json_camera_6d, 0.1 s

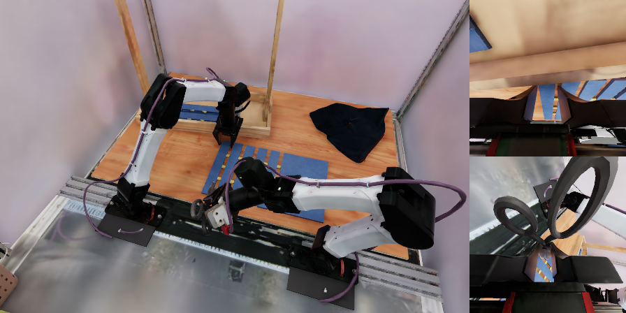R -76 138 772, -88 34 33, -42 -88 -21, 26. L -34 -55 1081, 3 55 84, 96 22 -18, 48. Camera 810, 0 -64 -77
{"right": {"position": [-0.076, 0.138, 0.772], "rotation": [-0.221, 0.324, -0.920, -0.419, -0.883, -0.210], "gripper": 0.026}, "left": {"position": [-0.034, -0.055, 1.081], "rotation": [0.277, -0.810, 0.517, 0.960, 0.216, -0.177], "gripper": 0.048}}

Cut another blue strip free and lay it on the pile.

{"right": {"position": [-0.076, 0.139, 0.773], "rotation": [-0.221, 0.322, -0.920, -0.422, -0.883, -0.208], "gripper": 0.000}, "left": {"position": [-0.034, -0.055, 1.081], "rotation": [0.276, -0.810, 0.518, 0.961, 0.216, -0.175], "gripper": 0.047}}
